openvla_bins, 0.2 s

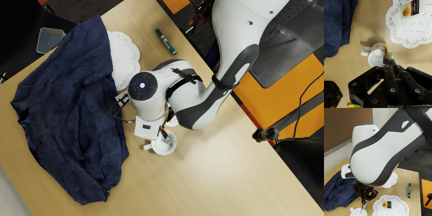R -6 61 953, 11 32 94, 85 -52 8, 9. Camera 1129, 0 -15 -99

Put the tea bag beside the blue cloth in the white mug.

129 137 127 126 125 122 0
